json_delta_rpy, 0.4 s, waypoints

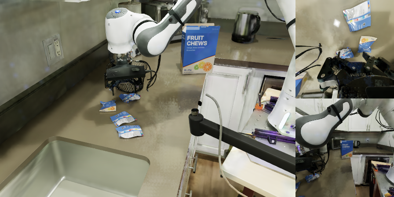R 587 292 53, 11 -16 -98, 69 72 -4, 88. Camera 5 924 540, 50 -69 -52, -81 -59 0

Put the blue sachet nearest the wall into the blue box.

{"arm": {"position": {"x": 32.1, "y": 53.2, "z": 4.9}, "rotation": {"roll": 9.7, "pitch": 6.5, "yaw": 2.4}}}
